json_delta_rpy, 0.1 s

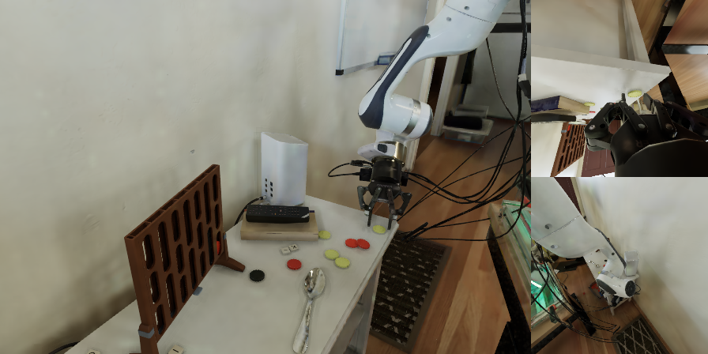R 325 -260 17, -1 70 -71, -100 -1 1, 46. Camera 327 560 507, 32 -85 -42, -93 -36 0

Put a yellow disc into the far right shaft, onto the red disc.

{"arm": {"position": {"x": -0.6, "y": -0.4, "z": -0.3}, "rotation": {"roll": 0.1, "pitch": -0.1, "yaw": -0.2}}}
